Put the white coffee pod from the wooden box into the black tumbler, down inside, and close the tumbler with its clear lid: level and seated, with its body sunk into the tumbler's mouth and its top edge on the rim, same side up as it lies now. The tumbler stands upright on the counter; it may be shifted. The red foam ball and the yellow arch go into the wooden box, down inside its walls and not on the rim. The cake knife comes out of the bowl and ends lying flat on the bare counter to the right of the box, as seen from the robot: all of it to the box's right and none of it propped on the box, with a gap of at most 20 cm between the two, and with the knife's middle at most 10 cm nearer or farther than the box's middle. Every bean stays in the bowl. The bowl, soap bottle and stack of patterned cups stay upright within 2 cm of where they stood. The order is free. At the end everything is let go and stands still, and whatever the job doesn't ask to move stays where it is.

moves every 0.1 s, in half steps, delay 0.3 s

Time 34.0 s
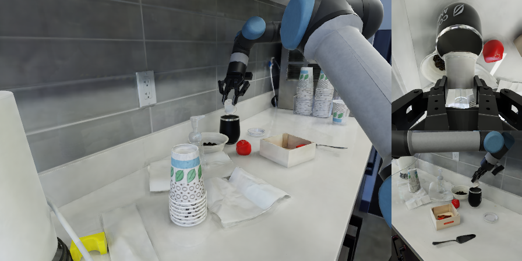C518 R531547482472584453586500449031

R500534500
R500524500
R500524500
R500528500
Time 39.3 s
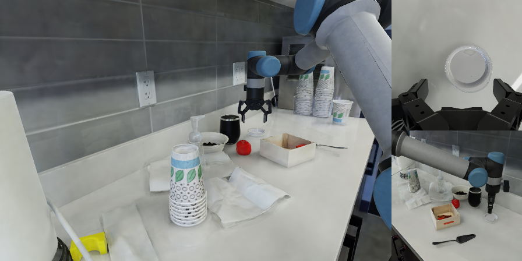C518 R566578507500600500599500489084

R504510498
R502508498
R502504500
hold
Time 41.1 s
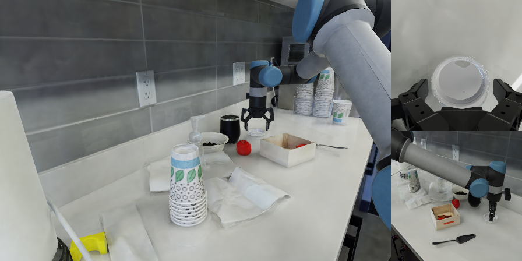C518 R567586508500600500599500490084

R500508500
R500504498
hold
hold
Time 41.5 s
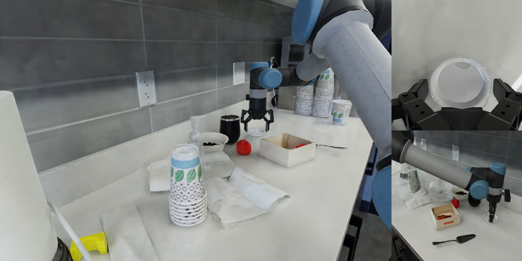C518 R567587508500600500599500490084

hold
hold
R500498502500500500460
R500498502500500500460
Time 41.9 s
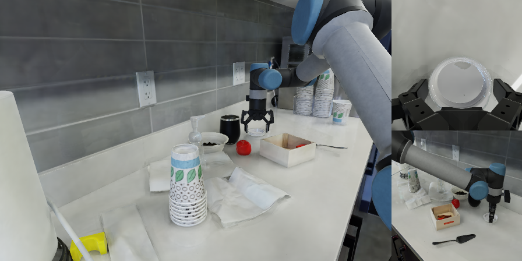C518 R567588508500600500599500490084

R500498500500500500460
R500498498500500500460
R500494500500500500460
R500490500500500500460
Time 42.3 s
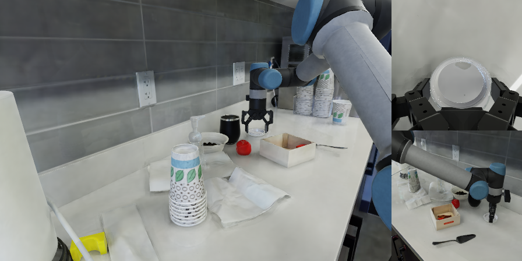C518 R567587508500600500599500490075

R500478500
R500468500
R500472502
R500482502
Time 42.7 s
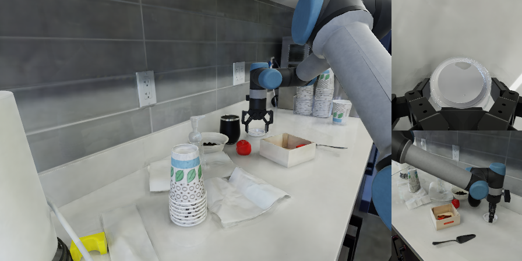C518 R567587508500600499599500490075

R500490504
R500492502
R500492504
R500492502
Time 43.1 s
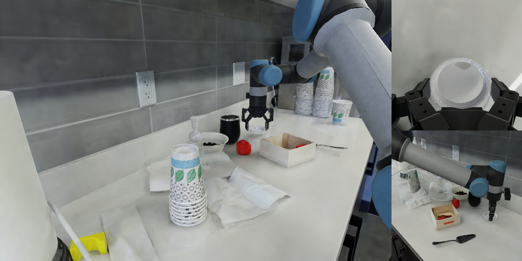C518 R567584508500600499599500490075

R500494502
hold
hold
hold
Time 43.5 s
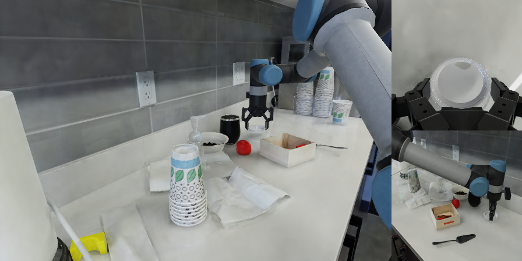C518 R567584508500600500599500490075

R475458491500504500490
R422366465500514500490
R377284433500524500490
R385296430502524500490
R438388459502514500490
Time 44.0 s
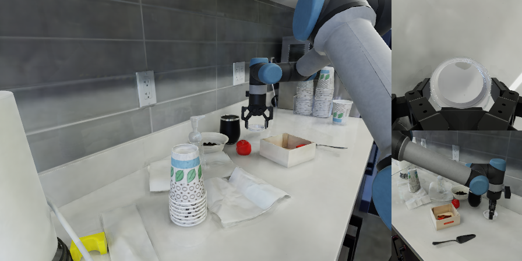C518 R563576506500600499599500487074

R479468488
R496500500
hold
hold
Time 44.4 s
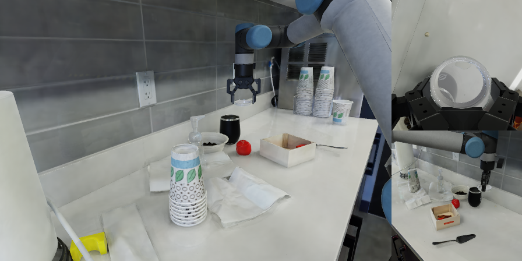C518 R549550497500600500597500476074

R478508483500504500490
R433522450500514500490
R397536417500522500490
R407532421500520500490
R451518454500512500490
R488504484
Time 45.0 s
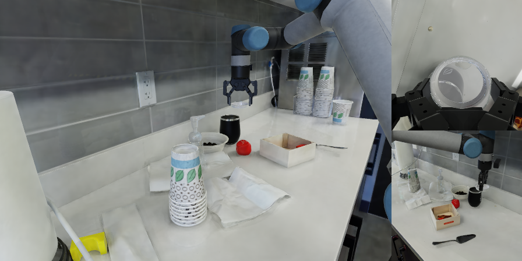C518 R539553490500600500595500469074

hold
hold
hold
hold
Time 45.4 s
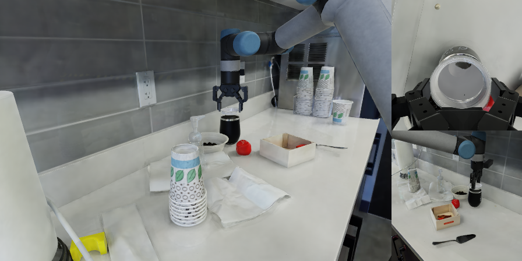C518 R533555485500600500593500464074

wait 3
R498506500
R498510500
R498516500
R500520500
R500524500
R500526498
R500528498
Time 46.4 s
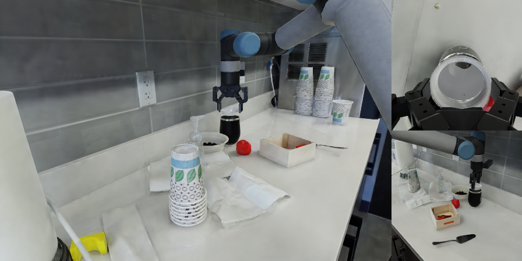C518 R533556484500600501593500464074

R500528498
R500522500
R500516500
R500512500
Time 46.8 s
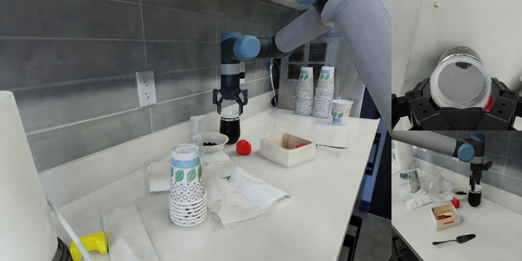C518 R533559484500600501593501464074

R500512500
R500512500
R500508500498500500514
R500504500500500500510
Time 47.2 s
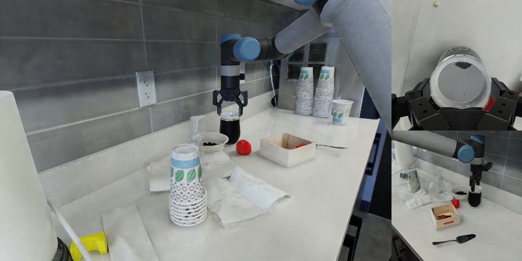C518 R533560484500600501593500464074

R500504500500500500510
R500504500500500500506
R500498500
R500494500
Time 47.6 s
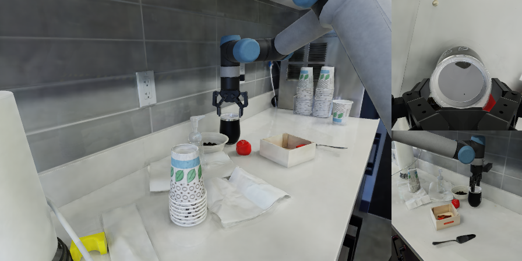C518 R533561484500600500593500464084

R500482500
R500470500
R500470502
R500472502
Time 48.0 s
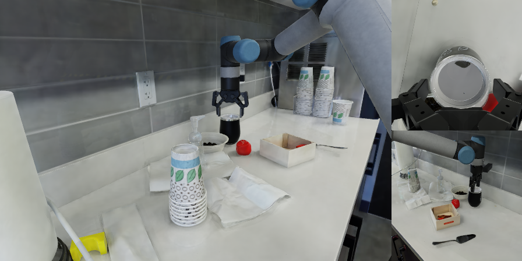C518 R533561484500600500593500464084

R500472502
R500474502
R500482502
R500488502
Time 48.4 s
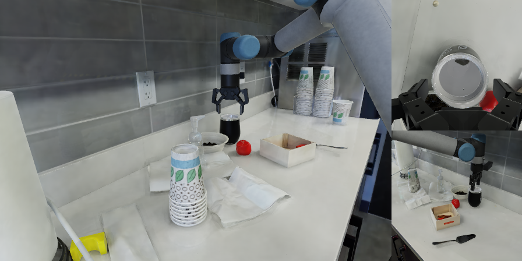C518 R533558484500600499593499464084

R500488502
R500488500
R500488500
R500492500
hold
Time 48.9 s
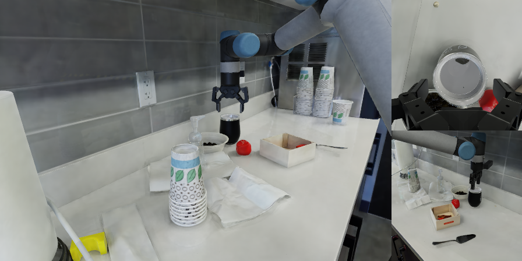C518 R533556484500600500593500464084

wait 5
R489494491
R460480461500506502500
R423460418500512502500
R390442374500518502500
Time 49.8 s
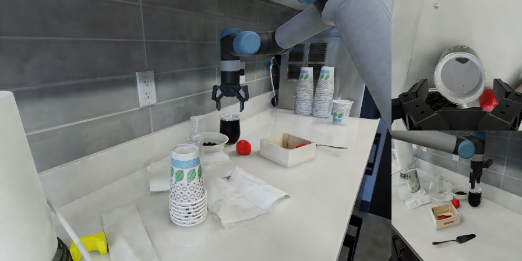C518 R532555484500600500593500464084

R372430338500522502500
R369426309498526504500
R378426290498528504500
R394430286498526504500
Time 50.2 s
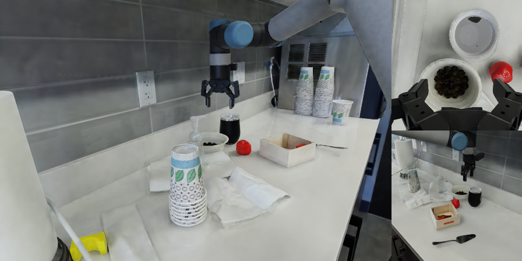C518 R515545465499600501589502455084

R417440297498524502500
R438452322498522502500
R460466358498518502500
R478480409498510502500
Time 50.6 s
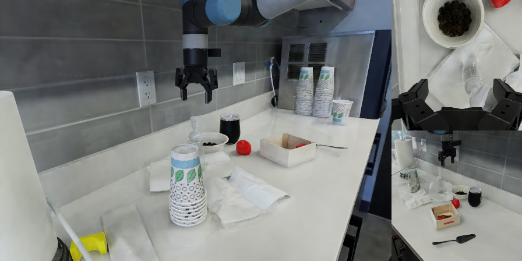C518 R495532427496600500581503441084

R493492457
R497502488
R500504496
R500504498
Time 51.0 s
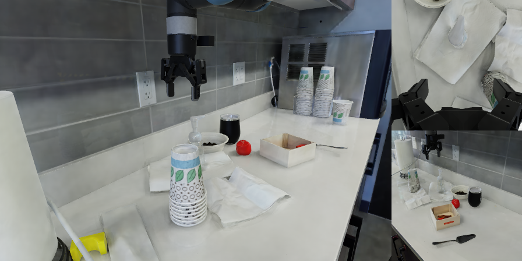C518 R489527408495600500576504435084

R500504498
R500506498
R500504498
R500504500
hold
R491510493500502500500
R467528474500506500500
R434556442498512500500
R404584410498516502500
R387604378496520502500
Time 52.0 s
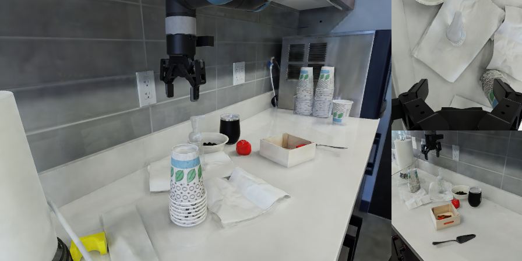C518 R488528406495600500575504434084

R382618353496524502500
R391626334496526502500
R404626326496524502500
R422618328494522501500
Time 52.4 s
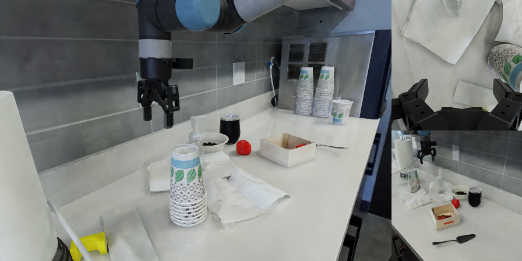C518 R468545386494600498566503425084

R442602344494520499500
R462580375496516500500
R479552419498510500500
R494526465
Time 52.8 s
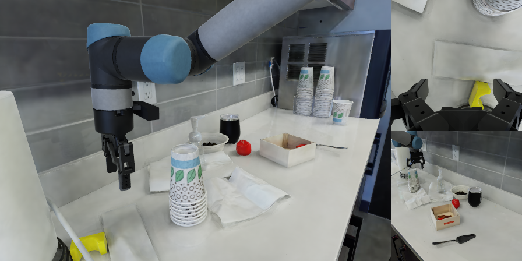C518 R453566355492600496554501416084

R499510492
R502504500
hold
hold
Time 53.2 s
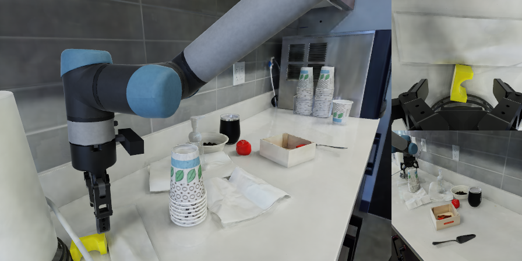C518 R450572345492600496551500414084

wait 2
R502510498495510507465
R503520494492518517465
R503526492489526525467
R503522492489526525481
R500522496492518515500
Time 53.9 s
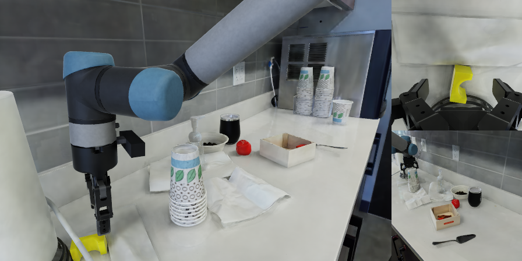C518 R450575344488599493546500411069

R496522500497508508500
R492526501
R492524499
R496516498
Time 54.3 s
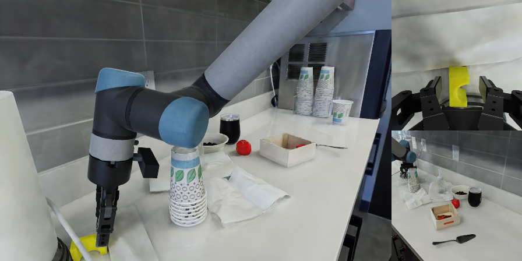C518 R451580343476597491536500407050

R498504500
hold
hold
R498500500500500500460
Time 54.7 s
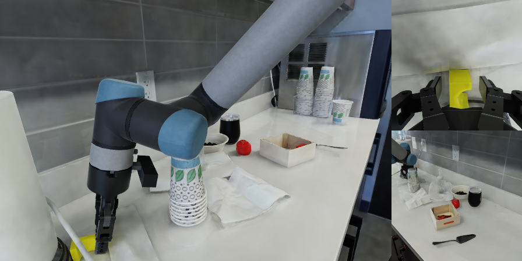C518 R450583343476597491535500406050

R498500500500500500460
R498500500500500500460
R500498500500500500466
R500500500500500500472
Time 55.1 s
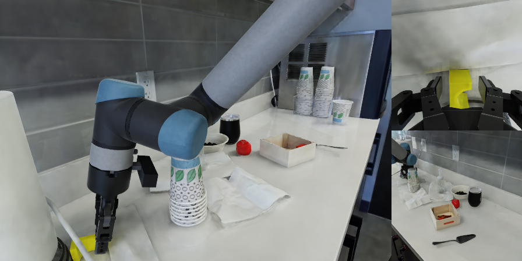C518 R450583343476597491535500406034

R500500500500500500472
R502496500500500500472
R502492502
R506482503
